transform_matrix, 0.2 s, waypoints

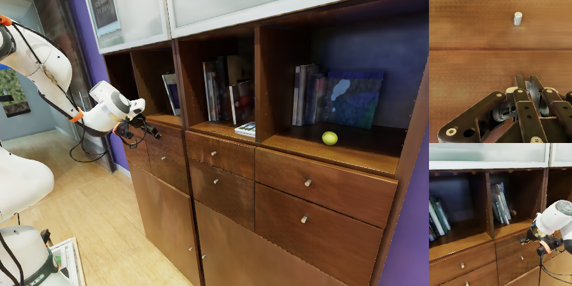R 527 354 -71, 62 10 -78, -16 99 0, 13. Camera 177 -605 252, 55 75 -36, 79 -61 -7
matrix: -0.766 -0.158 0.623 0.527 -0.121 0.987 0.102 0.354 -0.631 0.002 -0.776 -0.071; gripper: 0.013

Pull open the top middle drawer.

matrix: -0.764 -0.154 0.626 0.506 -0.118 0.988 0.098 0.350 -0.634 0.001 -0.773 -0.071; gripper: 0.000
